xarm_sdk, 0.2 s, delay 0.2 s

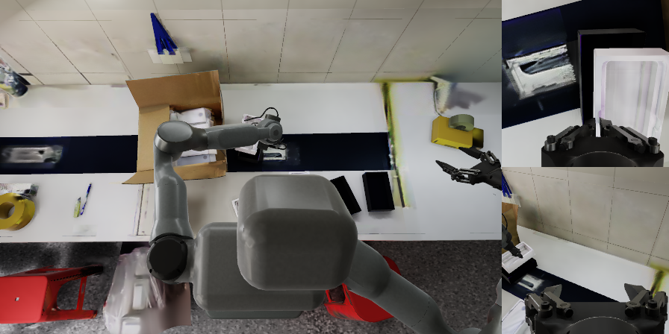R 294 -575 511, 72 38 -58, 47 -88 1, 89. L 568 -27 112, 39 7 -92, 20 96 17, 8. Camera -14 20 1291, 33 0 -94, -1 -100 0
right.set_servo_cartesian([294.4, -574.8, 511.3, 179.4, -54.2, 28.6])
right.set_gripper_position(850)
left.set_servo_cartesian([567.5, -27.2, 112.3, 169.8, 21.1, 164.3])
left.set_gripper_position(77)

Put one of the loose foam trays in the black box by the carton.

left.set_servo_cartesian([553.7, -37.3, 112.1, 169.1, 21.7, 163.8])
left.set_gripper_position(0)
